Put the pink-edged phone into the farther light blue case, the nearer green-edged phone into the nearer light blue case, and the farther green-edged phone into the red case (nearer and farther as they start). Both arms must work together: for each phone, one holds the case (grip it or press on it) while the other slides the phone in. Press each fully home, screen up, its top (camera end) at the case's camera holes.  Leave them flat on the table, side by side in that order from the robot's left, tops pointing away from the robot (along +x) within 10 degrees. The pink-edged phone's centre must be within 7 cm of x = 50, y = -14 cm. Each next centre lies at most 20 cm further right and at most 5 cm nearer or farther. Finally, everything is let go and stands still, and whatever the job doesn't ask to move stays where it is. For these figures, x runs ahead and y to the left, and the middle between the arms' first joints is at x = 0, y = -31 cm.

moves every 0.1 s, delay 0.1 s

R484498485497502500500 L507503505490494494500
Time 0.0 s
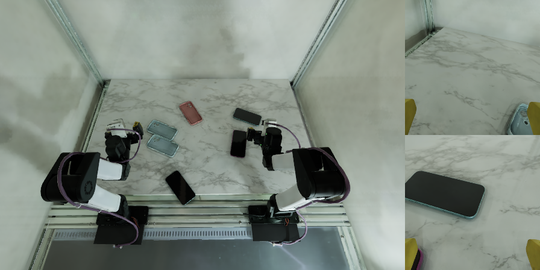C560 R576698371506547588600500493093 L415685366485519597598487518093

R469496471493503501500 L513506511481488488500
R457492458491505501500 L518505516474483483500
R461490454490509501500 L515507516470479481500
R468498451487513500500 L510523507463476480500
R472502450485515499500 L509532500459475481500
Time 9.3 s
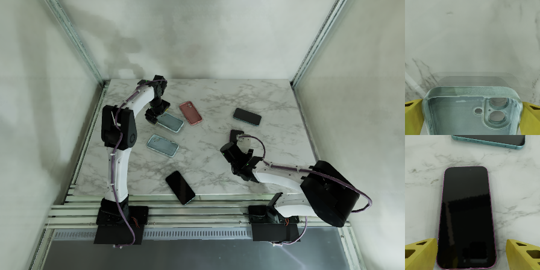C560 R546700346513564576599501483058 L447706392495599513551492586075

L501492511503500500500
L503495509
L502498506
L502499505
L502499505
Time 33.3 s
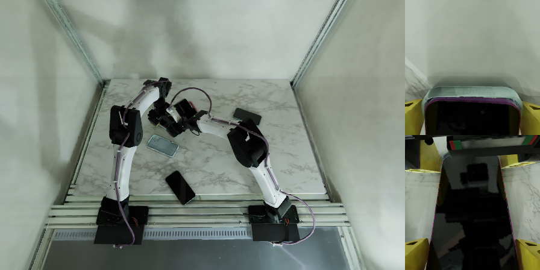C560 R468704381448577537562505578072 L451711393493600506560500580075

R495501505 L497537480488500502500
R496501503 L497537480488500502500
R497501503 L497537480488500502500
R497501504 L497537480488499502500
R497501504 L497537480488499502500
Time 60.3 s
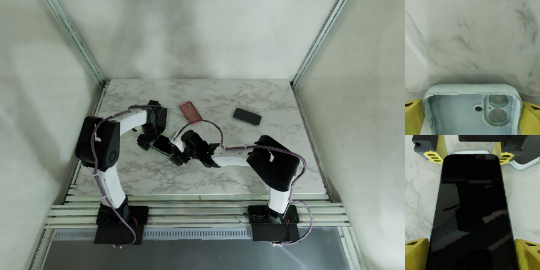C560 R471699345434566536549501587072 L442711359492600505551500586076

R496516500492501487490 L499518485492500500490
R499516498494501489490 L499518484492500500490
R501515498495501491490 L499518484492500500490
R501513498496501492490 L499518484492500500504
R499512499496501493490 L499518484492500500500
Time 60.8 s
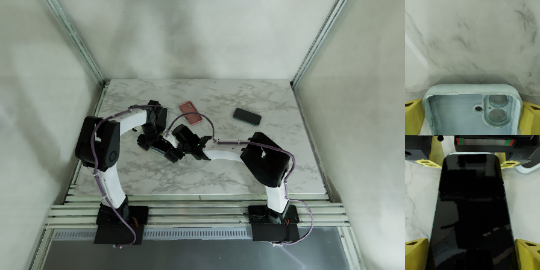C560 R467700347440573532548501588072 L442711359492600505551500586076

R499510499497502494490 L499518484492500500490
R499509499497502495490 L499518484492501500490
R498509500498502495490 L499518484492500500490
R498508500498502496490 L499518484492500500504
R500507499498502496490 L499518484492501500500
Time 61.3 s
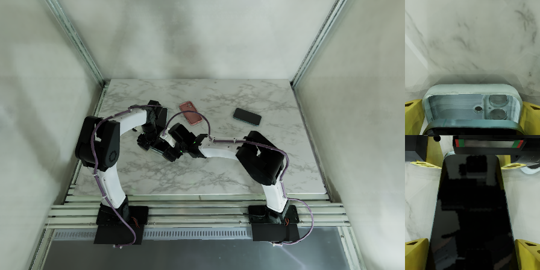C560 R464702348442575531548501588072 L442711359492600505551500586076

R503506498498502497490 L499518484492501500490
R503505497499502497490 L499518484492500500490
R503505497499502497490 L499518484492500500490
R503505497499502497490 L499518484492501500504
R503505498498502497490 L499518484492501500500
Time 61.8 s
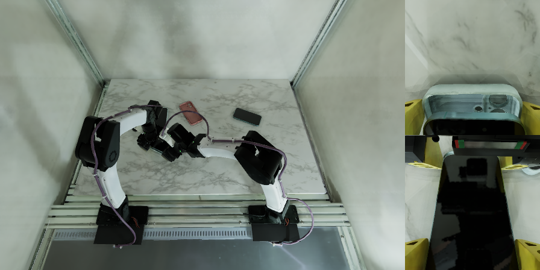C560 R464702349443576531548500588072 L442711359492600505551500586076

R503504498498502498490 L499518484492501500490
R503504498 L499518484492500500490
R503503499 L499518484492500500490
R503503499 L499518484492501500504
R503503499 L499518484492500500500
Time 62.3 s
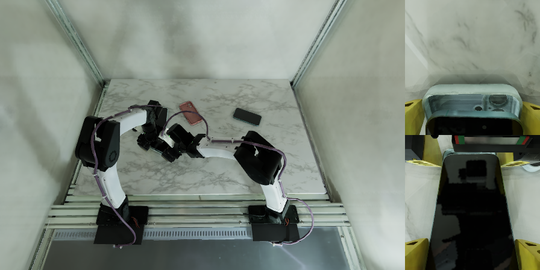C560 R464703348444577531549501587072 L442711359492600505551500586076

R502503499 L499518484492501500490
R502503499 L499518484492500500490
R502502499 L499518484492500500490
R502502500 L499518484492501500504
R502502499 L499518484492501500500
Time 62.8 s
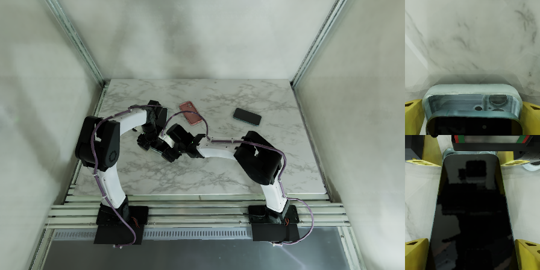C560 R464703348444577531550501587072 L442711359492600505551500586076

R501502499 L499518484492501500490
R501502499 L499518484492501500490
R502502499 L499518484492500500490
R501502499 L499518484492500500504
R501502499 L499518484492501500500
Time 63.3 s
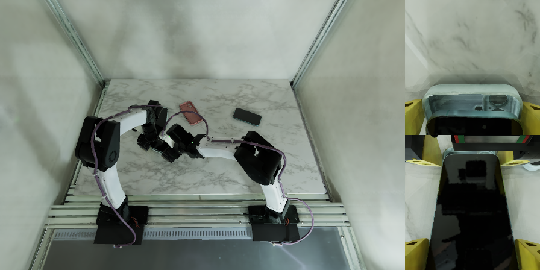C560 R464703348444577531550501587072 L442711359492600505551500586076

R502502499 L499518484492501500490
R502502499 L499518484492500500490
R501502499 L499518484492500500490
R501502499 L499518484492501500504
R498502501 L499518484492501500500
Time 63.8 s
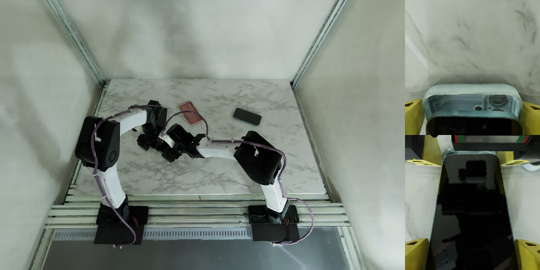C560 R464703348444577531550501587072 L442711359492600505551500586076

R495501503 L499518484492501500490
R492501504 L499518484492501500490
R492500505 L499518484492500500490
R489496507501499502490 L499518484492500500504
R487497507502499503490 L499518484492501500500
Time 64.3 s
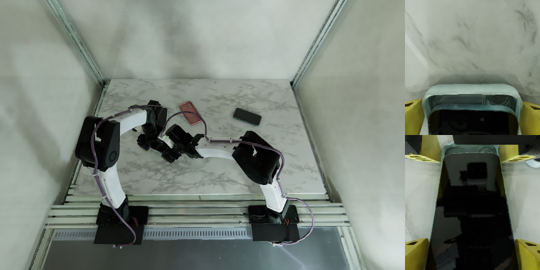C560 R464704348446578530550501587072 L442711359492600505551500586076

R485497508502499503490 L499518484492501500490
R486497508502499503490 L499518484492501500490
R488496507502499503490 L499518484492500500490
R490495505502499503490 L499518484492500500504
R491495505502499503490 L499518484492501500500
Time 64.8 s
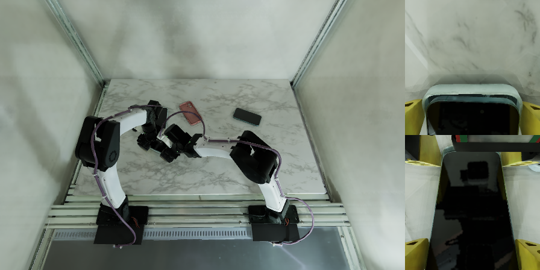C560 R462705349446578530549501587072 L442711359492600505551500586076

R491495505502499503490 L499518484492501500490
R491495505502499503490 L499518484492501500490
R491495505502499503490 L499518484492500500490
R493495504502499503490 L499518484492500500504
R494494503 L499518484492500500500
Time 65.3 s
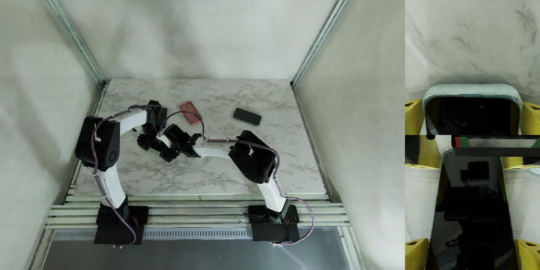C560 R461705349445578530549501587072 L442711359492600505551500586076

R496494503 L499518484492501500490
R496494502 L499518484492501500490
R497494502 L499518484492500500490
R497494502 L499518484492500500504
R497494502 L499518484492501500500
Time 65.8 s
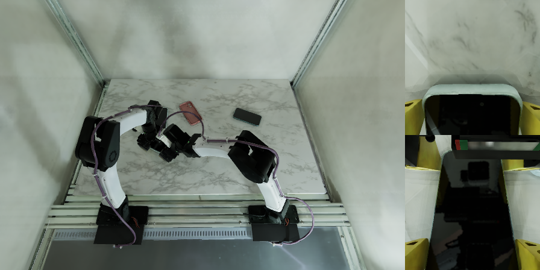C560 R461705349445577531549501587072 L442711359492600505551500586076

R497494502 L499518484492501500490
R497494502 L499518484492501500490
R497495502 L499518484492500500490
R497494502 L499518484492500500504
R497495502 L499518484492500500500
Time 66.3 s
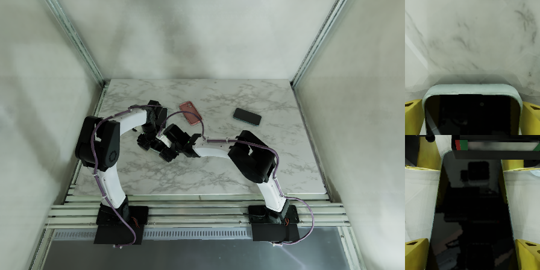C560 R461705349445577531549501587072 L442711359492600505551500586076

R497495502 L499518484492501500490
R497495501 L499518484492501500490
R497495502 L499518484492500500490
R497495502 L499518484492500500504
R497495502 L499518484492501500500
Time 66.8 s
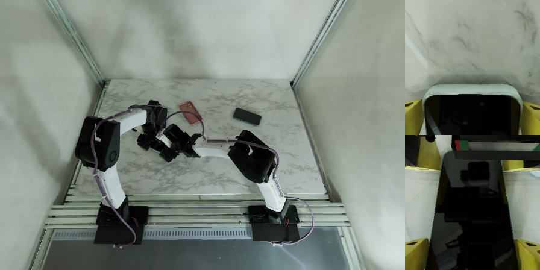C560 R461705349445577531549500587072 L442711359492600505551500586076

R498495502 L499518484492500500490
R498495502 L499518484492500500490
R498500501502501503490 L499518484492501500490
R499506501503501506490 L499518484492501500504
R499510500504500507490 L499518484492500500500
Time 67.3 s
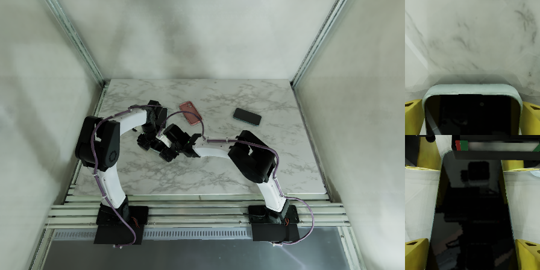C560 R461705349445577531549500587072 L442711359492600505551500586076

R500513499504500509490 L499518484492500500490
R502508498503500507514 L500518483492500500490
R504503497502501505514 L500518483492500499490
R506492495501501503511 L501518483491499499504
R516493489498500498500 L501518483491499499500
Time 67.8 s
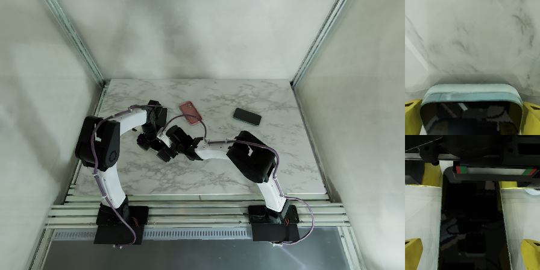C560 R457703352435566537549500587084 L442711359490599506552500586076

R521497485497500497500 L501518483491499499490
R522499484498500499500 L501518483491500499490
R519510486498499500491 L501518483491499499490
R515519488497499499491 L501518483491499499504
R509525492496499497470 L501518483491500499500
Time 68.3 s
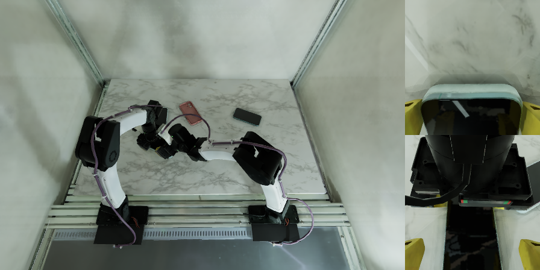C560 R457695353429558541549499587078 L442711359490599506552500586076

R503528494495499496475 L501518483491500499490
R502539493493498493484 L501518483491500499490
R501548493492498491500 L501518483491500499490
R504553491491498490500 L501518483491500499504
R507553489491499490500 L501518483491500499500
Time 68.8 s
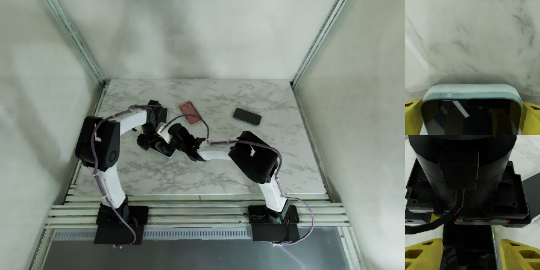C560 R454695355426553543549498587049 L442711359490599506552500586076

R512553486491499490500 L501518483491500499490
R515553484490499489500 L501518483491500499490
R520558480488499486500 L501518483491500499490
R525564477486499483500 L501518483491500499504
R528567475485499481500 L501518483491500499500
